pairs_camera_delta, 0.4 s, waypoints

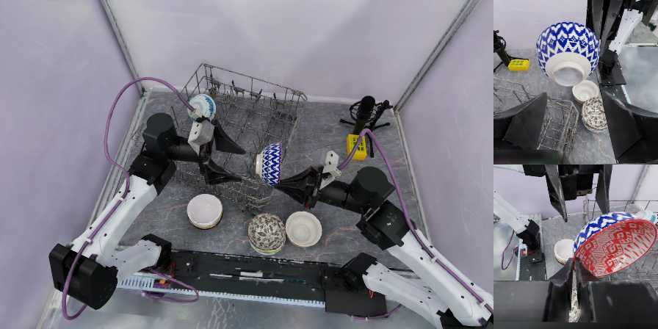R 78 48 669, -95 -27 18, 33 -80 50, 5. L -19 -3 695, 99 11 -4, -11 85 -52, 75. Camera 940, 1 -51 -86

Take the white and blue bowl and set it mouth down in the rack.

R: position x=+1 y=+0 z=-1 rotation rx=+0.1 ry=-0.1 rz=+0.1 grip=-5 | L: position x=+34 y=-4 z=+3 rotation rx=+0.1 ry=-0.5 rz=-2.0 grip=+1
